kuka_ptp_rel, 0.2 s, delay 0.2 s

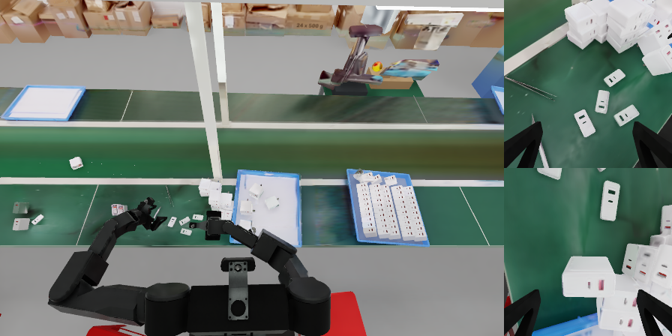R joints -38 -4 60 -81 -10 28 82, 414 135 93, 42 16 -89, 90 -4 42, 86. L joints 29 -69 -42 83 63 -36 -24, 443 372 169, 54 -55 -64, -71 -71 1, 81. Camera -116 -16 1338, 57 -3 -82, -2 -100 2

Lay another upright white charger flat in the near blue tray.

R: PTP_REL {A1 -0.05, A2 0.03, A3 0.40, A4 2.45, A5 1.13, A6 -0.01, A7 -2.50}
R: GRIP(86.0)
L: GRIP(82.8)
